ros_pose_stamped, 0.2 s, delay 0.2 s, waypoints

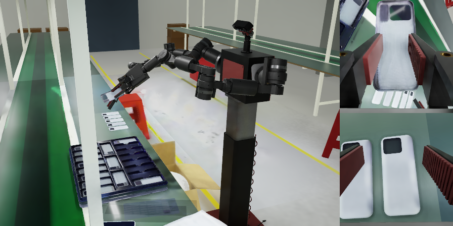R 653 -692 60, 59 4 -81, -7 -99 -10, 69. L 706 -86 347, 66 -42 -62, 31 -61 73, 32. Camera 1025 1675 871, -32 -88 -34, -94 34 0
right_pose: {position: {x: 0.6525, y: -0.6917, z: 0.0595}, orientation: {x: -0.949, y: 0.048, z: -0.309, w: 0.037}}
right_gripper: {position: 0.0685}
left_pose: {position: {x: 0.7058, y: -0.0858, z: 0.3473}, orientation: {x: 0.854, y: 0.288, z: 0.271, w: 0.338}}
left_gripper: {position: 0.0315}

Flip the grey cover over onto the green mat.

right_pose: {position: {x: 0.6711, y: -0.6678, z: 0.0655}, orientation: {x: -0.926, y: 0.143, z: -0.323, w: 0.135}}
right_gripper: {position: 0.0706}
left_pose: {position: {x: 0.7067, y: -0.0852, z: 0.3484}, orientation: {x: 0.854, y: 0.287, z: 0.272, w: 0.337}}
left_gripper: {position: 0.0362}
